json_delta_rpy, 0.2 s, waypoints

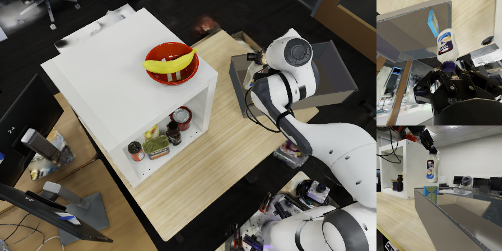R 532 -283 307, 49 -40 -78, 64 77 1, 42. Camera 189 366 1078, 34 -30 -89, -64 -76 1

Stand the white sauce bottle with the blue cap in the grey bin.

{"arm": {"position": {"x": 38.4, "y": -73.6, "z": -19.5}, "rotation": {"roll": -0.6, "pitch": -0.1, "yaw": 0.1}, "grip": 0.03}}
